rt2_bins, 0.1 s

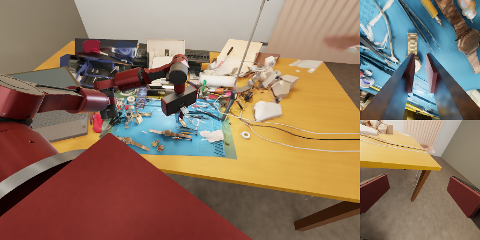R 428 -425 89, 94 -1 -33, 9 -95 29, 92. L 523 367 45, -1 0 -100, -95 31 1, 16. Base. Head 37 49. Camera 81 35 656, 53 39 -75, 60 -80 0

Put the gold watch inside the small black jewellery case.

0 128 128 128 128 128 128 1 133 133 127 128 128 124 217 128 128 128 128 128
